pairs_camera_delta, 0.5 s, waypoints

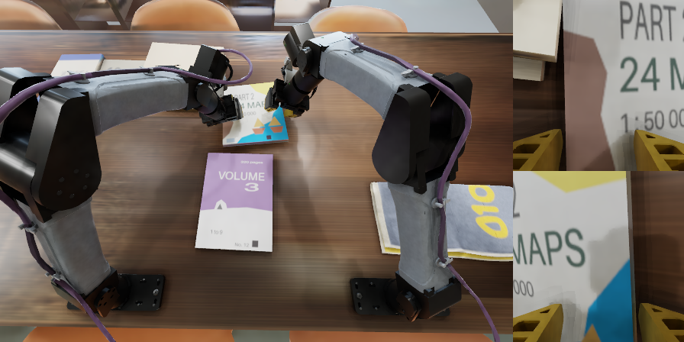R 64 -181 642, -36 24 90, 93 17 33, 46. L -84 -162 643, 23 0 97, 96 -18 -23, 45. Camera 554, 0 -41 -91

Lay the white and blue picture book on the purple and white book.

R: position x=-21 y=-9 z=-32 rotation rx=+1.2 ry=-4.4 rz=-0.3 grip=-1 | L: position x=+18 y=-16 z=-28 rotation rx=+1.3 ry=+3.4 rz=+0.6 grip=+1
